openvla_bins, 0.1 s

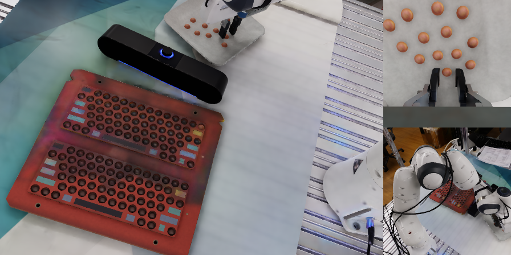R 94 -252 973, -17 47 86, 83 -40 38, 24. Camera 733, 18 -47 -87

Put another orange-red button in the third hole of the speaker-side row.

128 128 128 128 128 128 70
